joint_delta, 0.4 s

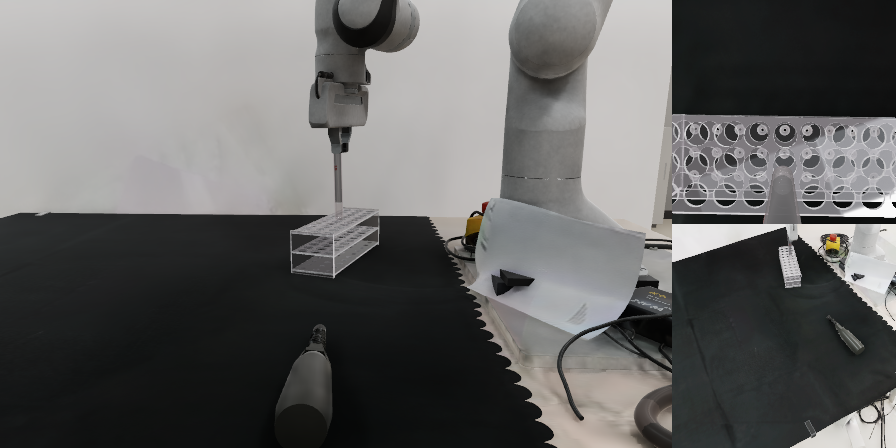R joints -16 -17 -14 -165 -8 147 40, 306 -167 212, 0 0 -100, -31 -95 0, 15. Camera 255 797 272, 6 -98 -21, -100 -6 0

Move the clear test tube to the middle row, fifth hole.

R507546495500510552494494
